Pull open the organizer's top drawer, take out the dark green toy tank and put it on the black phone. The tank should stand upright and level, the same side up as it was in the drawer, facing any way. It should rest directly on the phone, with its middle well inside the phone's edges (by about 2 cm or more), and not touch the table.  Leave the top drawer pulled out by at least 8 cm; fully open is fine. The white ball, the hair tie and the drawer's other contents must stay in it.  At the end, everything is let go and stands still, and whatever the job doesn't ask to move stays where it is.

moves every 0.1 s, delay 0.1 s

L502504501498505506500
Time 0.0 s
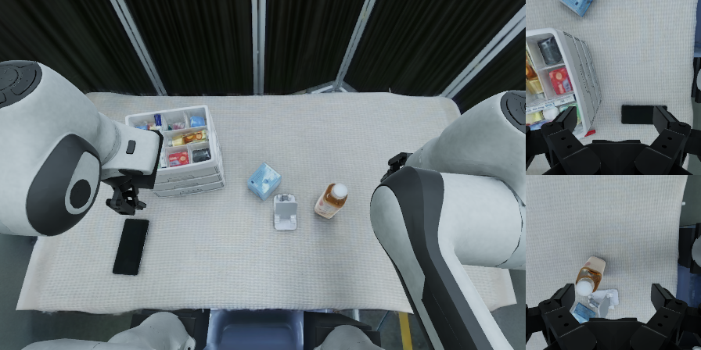C570 R565640287499600502494502400085e559558168 L440639294503600503496503400085e433558173

L504509501496509512500
L507513502494514518500
L509517502491516520500
L509518503490516521500
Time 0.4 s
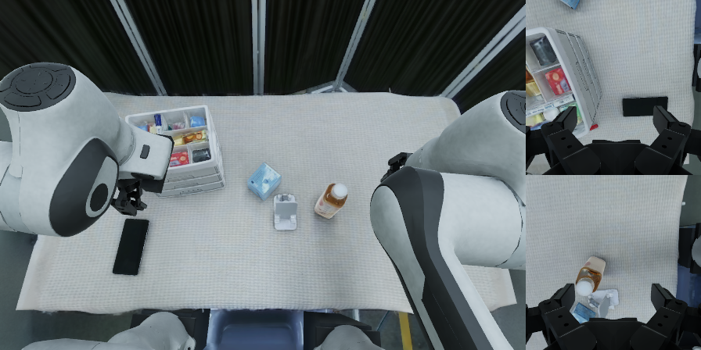C570 R565640287499600502494502400085e559558168 L441641294492600502487501401085e434557175

L508517504489516521500
L507516505489515522500
L507515505490515522500
L508515505490515522500
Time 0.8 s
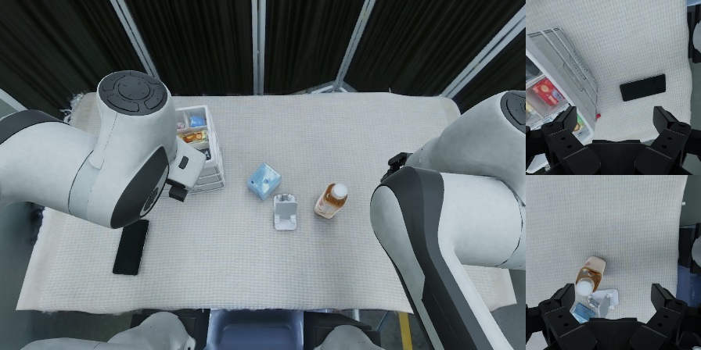C570 R565640287499600502494502400085e559558168 L444646294472596498471489405085e437554182

L508515505490514522500
L508515505490514522500
L507515506491514522500
L507515506491514522500
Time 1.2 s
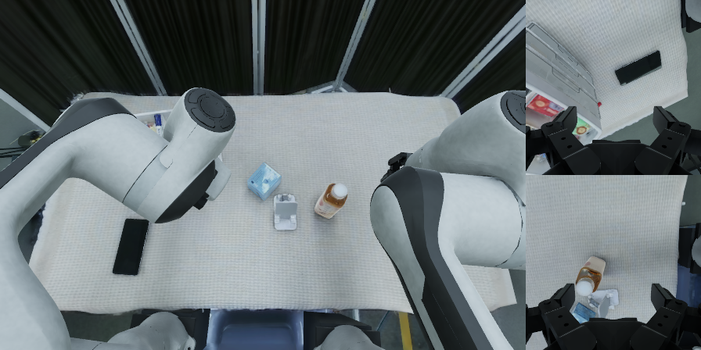C570 R565640287499600502494502400085e559558168 L445650295452588497460475412085e440552190

L506515506491514522500
L506515506491514523500
L505515506491513523500
L505515507492513523500
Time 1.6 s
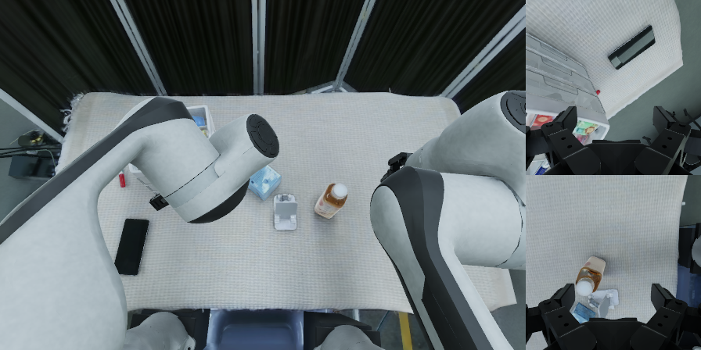C570 R565640287499600502494502400085e559558168 L447653296434575500453459422085e443550200

L505515507492514522500
L504515507492514522500
L503515507492514522500
L502514507492514522500
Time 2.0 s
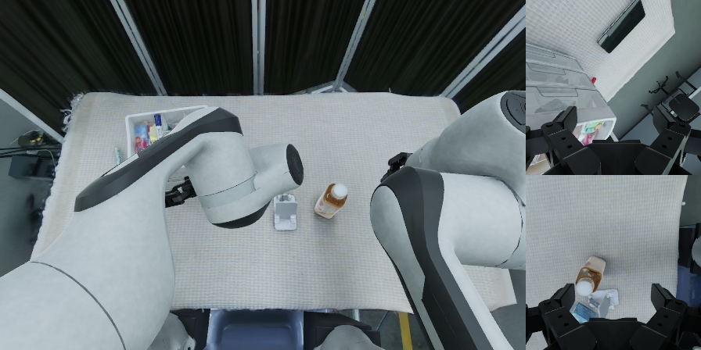C570 R565640287499600502494502400085e559558168 L447657297420560506452443434085e446550210

L502514508493514522500
L502515508493514522500
L501515508493514522500
L501515508493514522500
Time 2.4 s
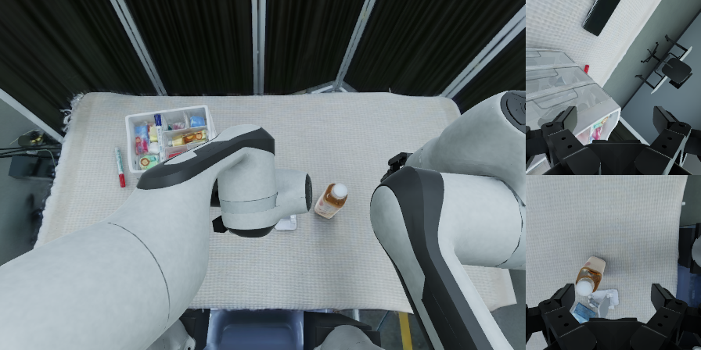C570 R565640287499600502494502400085e559558168 L447660299411543516456428446085e448551220

L500515508493515522500
L499515508494515522500
L498515507494515523500
L496515505493516523500
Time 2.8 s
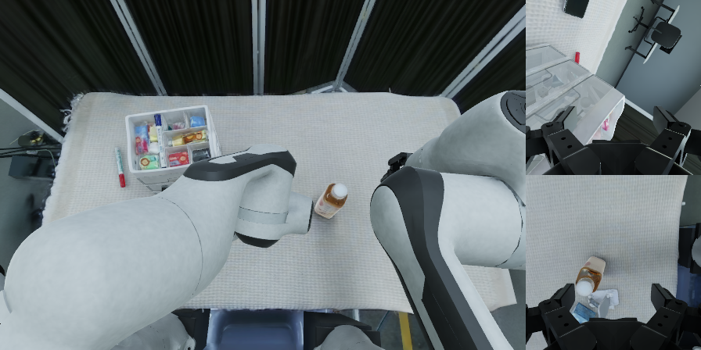C570 R565640287499600502494502400085e559558168 L446662302407526527465416458085e452554231

L496515505493516523500
L495515505493516522500
L495514505493516523500
L496511503495512517500
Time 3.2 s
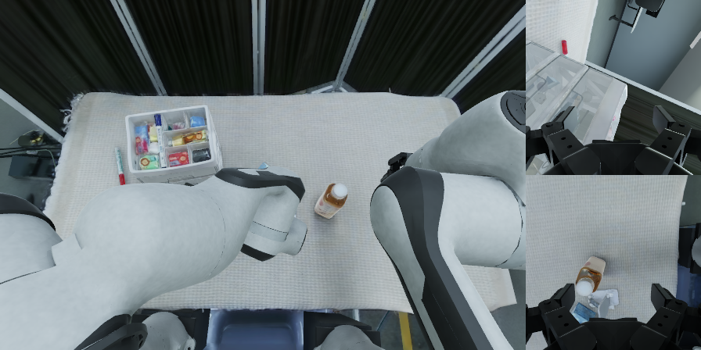C570 R565640287499600502494502400085e559558168 L445666304409509541477408469085e455558241

L496510503494511516500
L497508504495511516500
L497506505495510516500
L496507505494511516500
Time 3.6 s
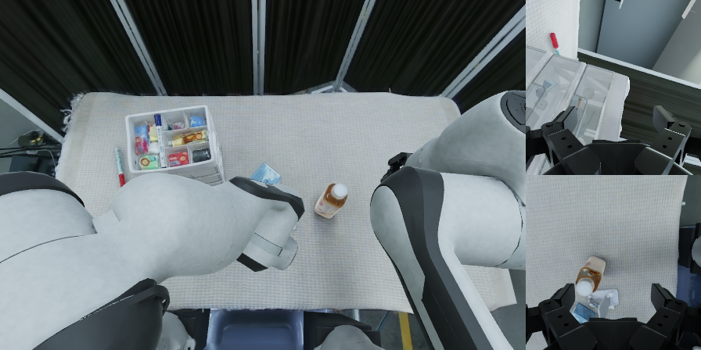C570 R565640287499600502494502400085e559558168 L444668305414499551487404475085e457562247

L496509505494511517500
L496508504494511517500
L498507502496508513500
L499505501497505509500
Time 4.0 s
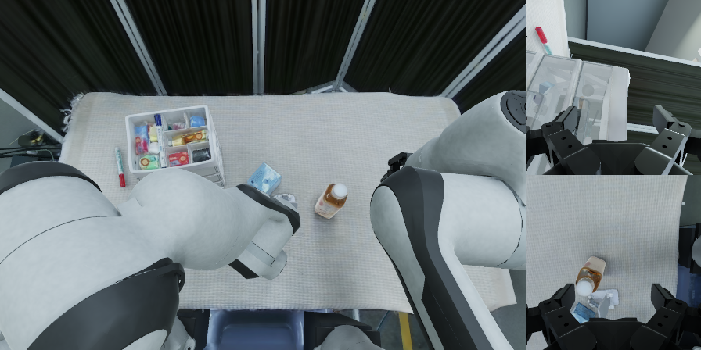C570 R565640287499600502494502400085e559558168 L443670306420491559497402481085e459565251

L501502501498503506500
L501500501499502505500
L501499501499502504500
L500499501499502504500
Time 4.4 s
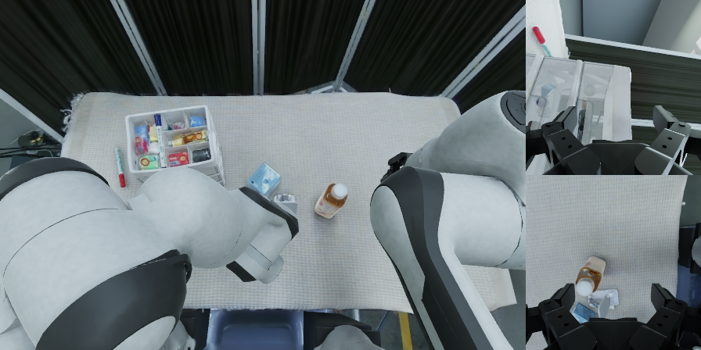C570 R565640287499600502494502400085e559558168 L443671306422489561500402482085e460566253

L500501501499501503500
hold
hold
hold
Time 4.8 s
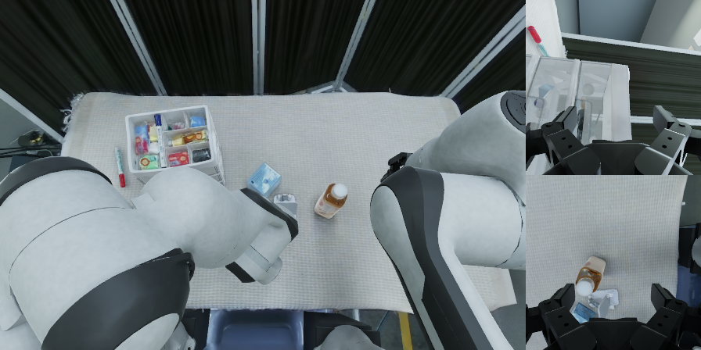C570 R565640287499600502494502400085e559558168 L443671306423487562503402483085e461567253

hold
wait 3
L502501504
L503504507
L502504510
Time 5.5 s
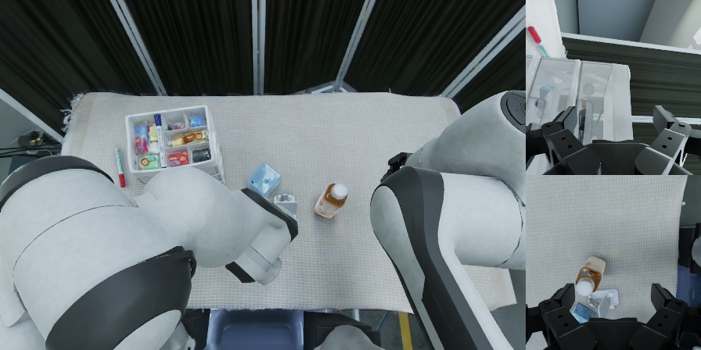C570 R565640287499600502494502400085e559558168 L443671307423487562503402483085e461567254

L500504512
L499503512
L498502512
L499502509
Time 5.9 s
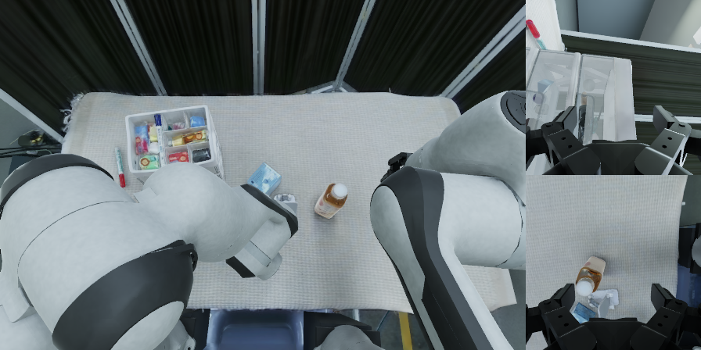C570 R565640287499600502494502400085e559558168 L443671310423486562503402482085e461568255

L499502507
L499502505
L498501504
L498500503
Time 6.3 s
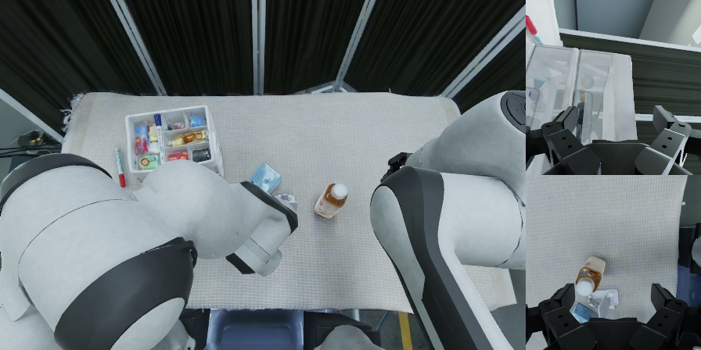C570 R565640287499600502494502400085e559558168 L443671311423486562504402482085e460568255

L498499502
L498498502
L498496501
L498494501
L498493501
L498491501
L498491500
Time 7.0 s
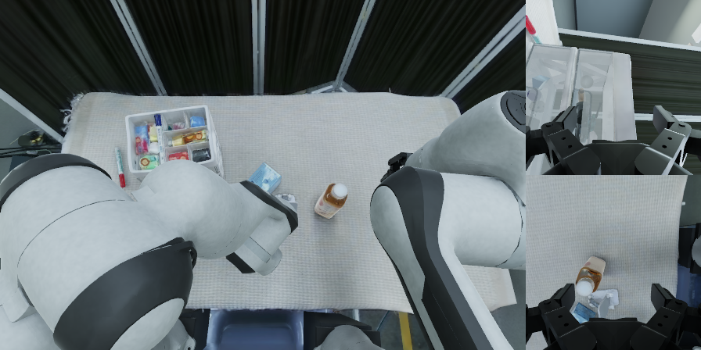C570 R565640287499600502494502400085e559558168 L443670312423485562504402482085e460568255

L498492499
L498494499
L497496498
L497496498
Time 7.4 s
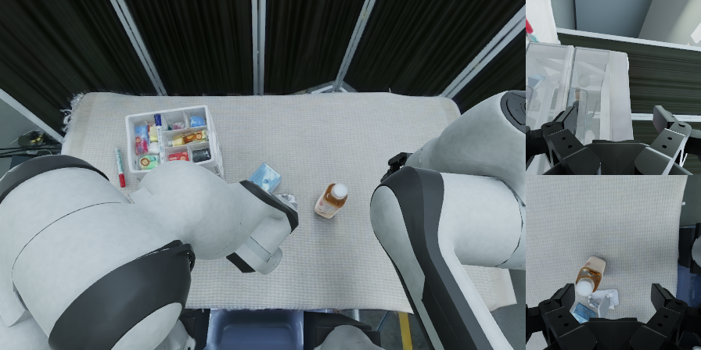C570 R565640287499600502494502400085e559558168 L443669312423485562505402482085e460567254

L497496498
L497496498
L497496498
L498496498
L498496498
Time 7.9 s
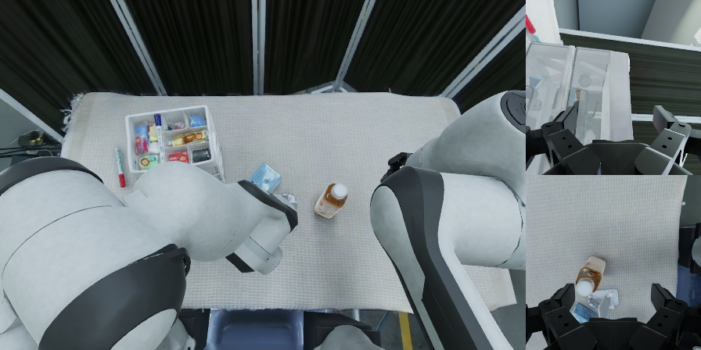C570 R565640287499600502494502400085e559558168 L443669312423487562503401483085e459566253

L498496498
L499496499
L500497499
L500498499
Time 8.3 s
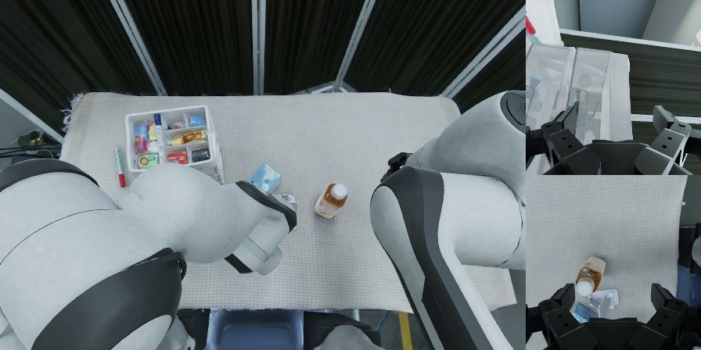C570 R565640287499600502494502400085e559558168 L443669312423488562502401484085e459565252

hold
L502498499
L504499498
L504498496
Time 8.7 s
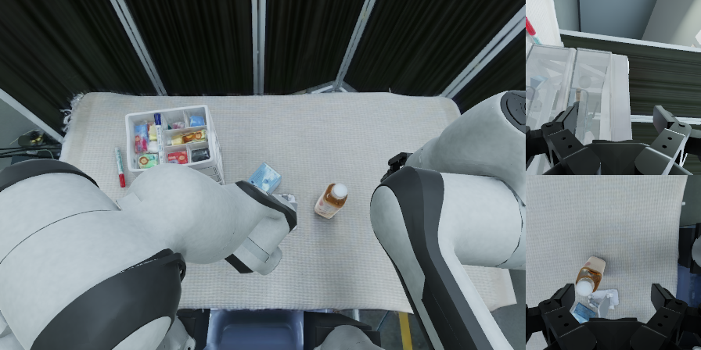C570 R565640287499600502494502400085e559558168 L442669312422488562502401484085e459565252

L504498494
L505498491
L505498488
L506497486
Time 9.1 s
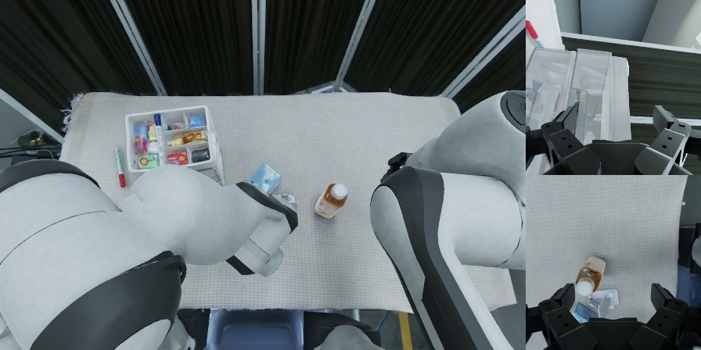C570 R565640287499600502494502400085e559558168 L443669310422489561502401484085e459565252

L506497484502502501500
L506497483503502501500
L506497482503502501500
L506497482503502500500
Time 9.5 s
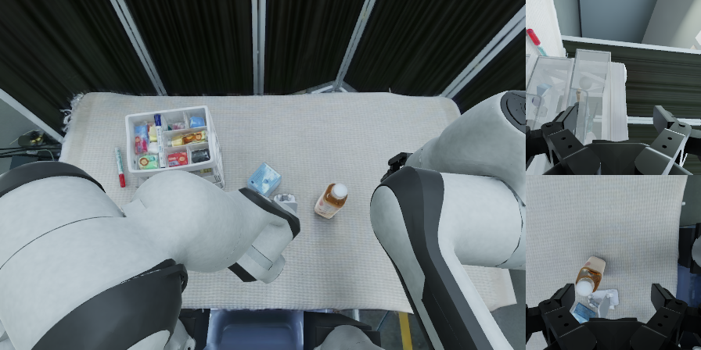C570 R565640287499600502494502400085e559558168 L444669306422489561503401486085e460565251

L506498482503502500500
L506498482504502500500
L506498482504502500500
L506498482504502500500
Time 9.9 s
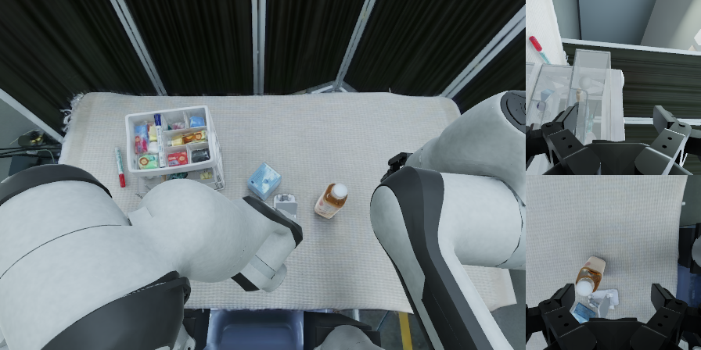C570 R565640287499600502494502400085e559558168 L445669301422488561504401486085e461564249

L506499482503502499500
L506499482503502499500
L506499482503502499500
L506499482504503499500
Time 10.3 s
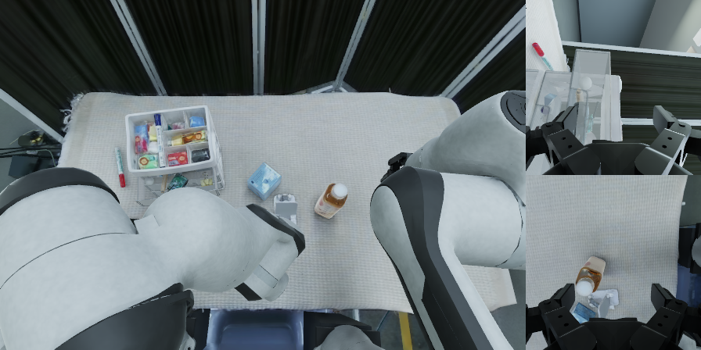C570 R565640287499600502494502400085e559558168 L445669296421488561504401486085e462564248

L507499482504503499500
L507499482504503500500
L507500482503502500500
L507500482503502499500
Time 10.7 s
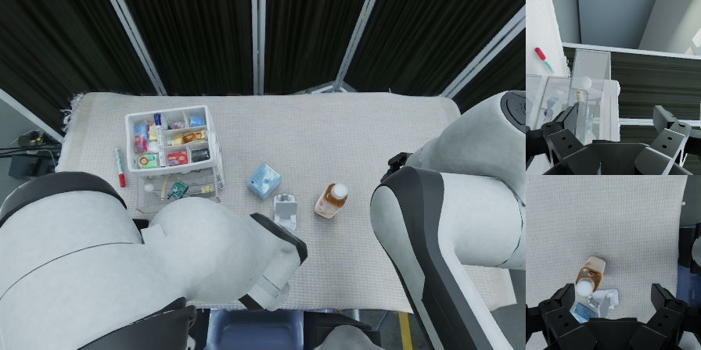C570 R565640287499600502494502400085e559558168 L446669291422488561504401486085e464564246

L507501482503502499500
L506501487503502499500
L506500488503502499500
L505501489503502499500
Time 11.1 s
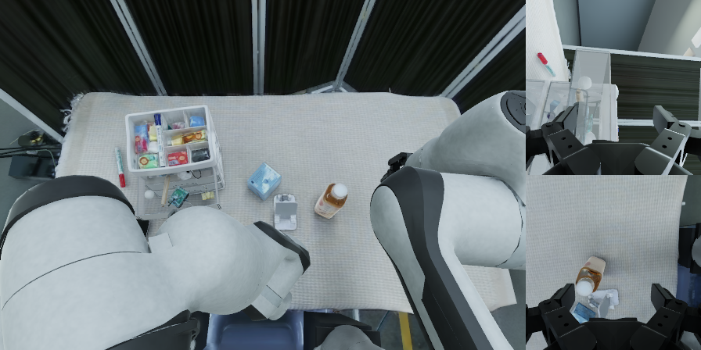C570 R565640287499600502494502400085e559558168 L447669287422488561504401486085e465564245

L505501492503502499500
L505501493503502499500
L505500493503502499500
L504503494503502499500
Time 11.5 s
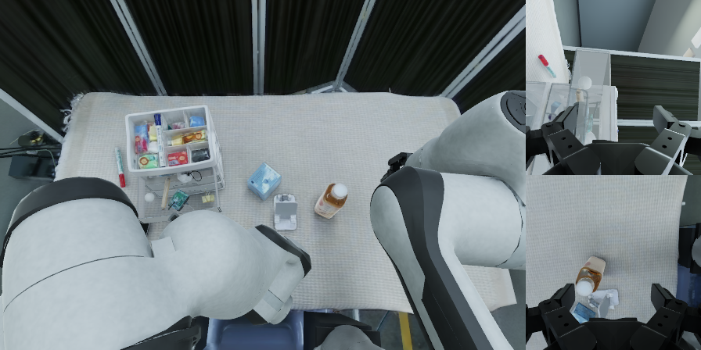C570 R565640287499600502494502400085e559558168 L448669285422488561504401486085e465563245

L504505496503502499500
L504507497503503499500
L504509497503502500500
L504509497503502500500
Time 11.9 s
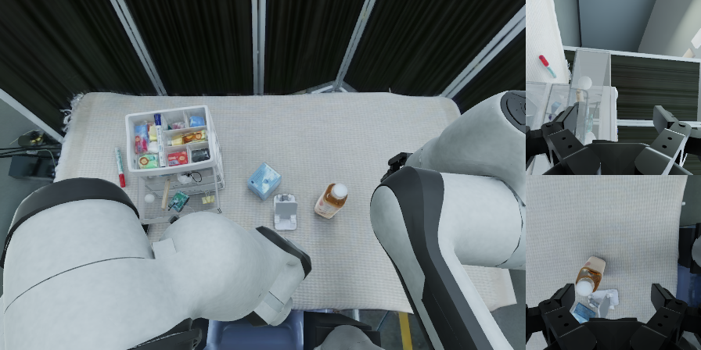C570 R565640287499600502494502400085e559558168 L448669284422488561504401485085e466564245

L504509497503502500500
L504509498503502500500
L504509498503502500500
L504508498503502500500
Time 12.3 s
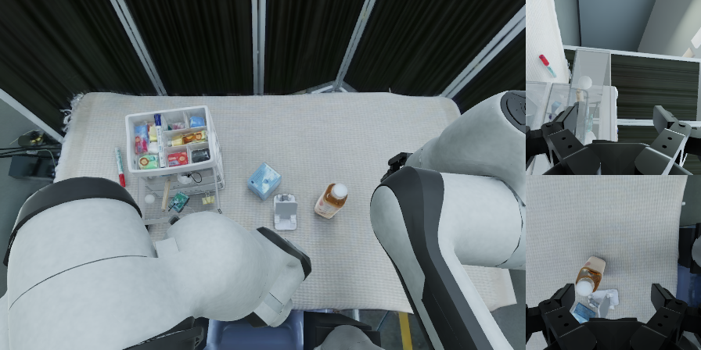C570 R565640287499600502494502400085e559558168 L448669284422488561503401485085e466564245

L504508498
L504508499
L504507500
L503506501
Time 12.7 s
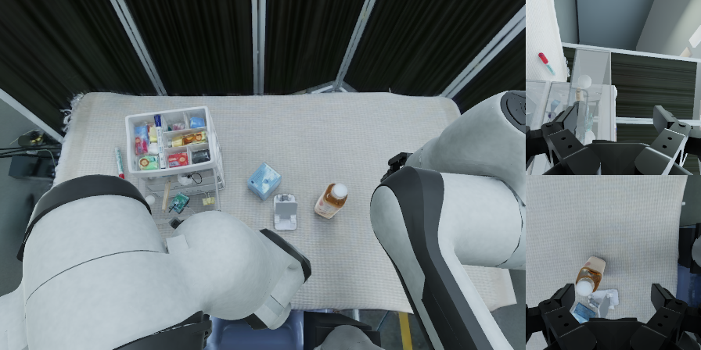C570 R565640287499600502494502400085e559558168 L448670283423486563504402482085e468565246

L502505502
L500504501
L499503501
L498502501
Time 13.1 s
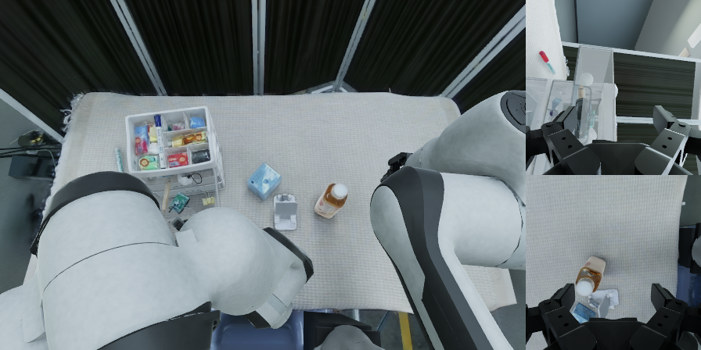C570 R565640287499600502494502400085e559558168 L449671283423485562504402482085e469567248

L498501501
L498501501
hold
hold
L499501501
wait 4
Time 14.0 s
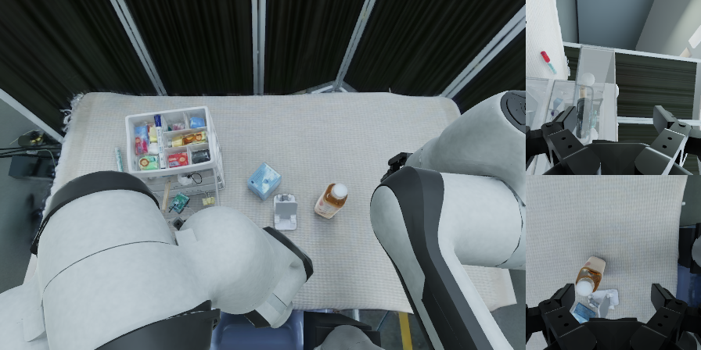C570 R565640287499600502494502400085e559558168 L449671284423486562503402482085e469567248

hold
hold
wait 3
L502499492499500499500
L503499484
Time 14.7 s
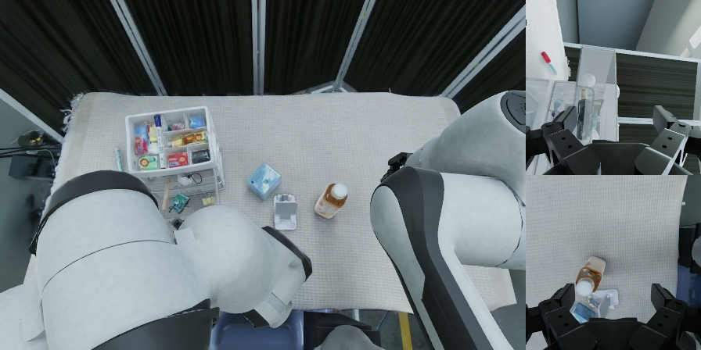C570 R565640287499600502494502400085e559558168 L449671284423486562503402483085e468567248

L505490482494499493500
L506481482491498487500
L507469488487498483500
L505458495486498481500
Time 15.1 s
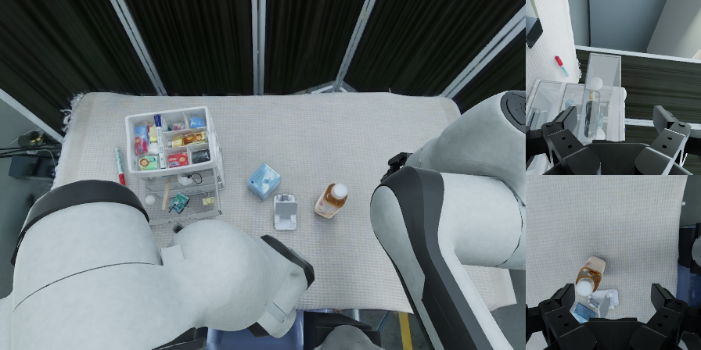C570 R565640287499600502494502400085e559558168 L451673279422497562495401490085e465562240

L503453500486499479500
L502448504489499478500
L502447511493500475500
L504448514494500473500
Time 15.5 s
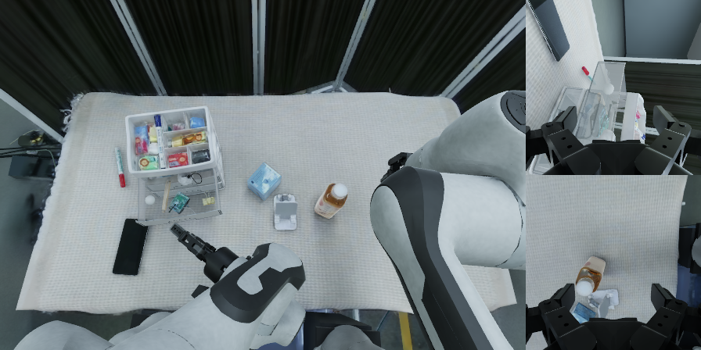C570 R565640287499600502494502400085e559558168 L452668277421524557478403510085e450552207

L504459514493500472500
L502473509490500473500
L500490507487501474493
L500501506485500474493
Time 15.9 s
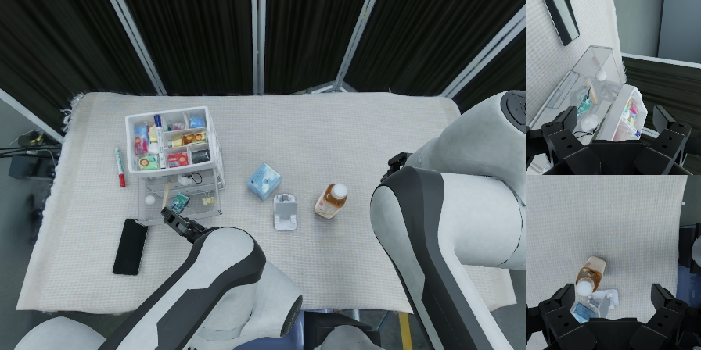C570 R565640287499600502494502400085e559558168 L452656283430546554454413515084e431556179

L500508508484500474491
L501511509484500474500e469507497
L501514511485500474494e474503504
L501516512484500474500
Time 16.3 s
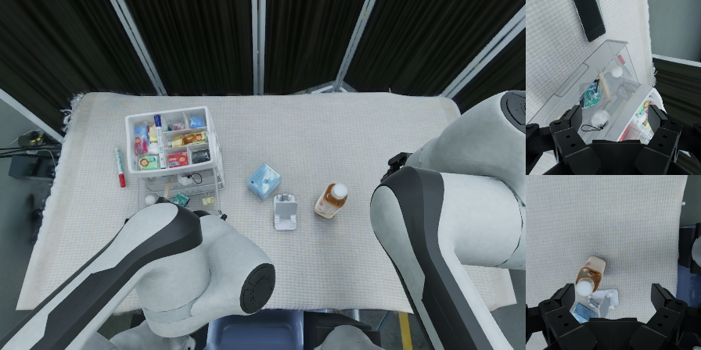C570 R565640287499600502494502400085e559558168 L451657287444569546434429525074e422559173

L502517512484500474494
L502517513484499474500
L501516516485499474493
L500516518485499475500
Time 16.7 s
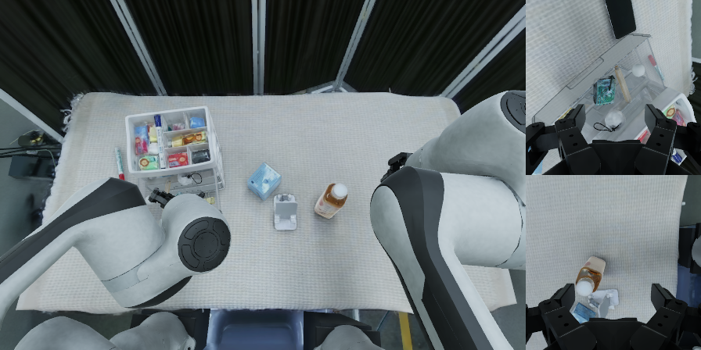C570 R565640287499600502494502400085e559558168 L450662291464586536419452533066e416560175

L501511515488499482500
L501511516488499484500
L502511516489499486500
L502511517489499486500
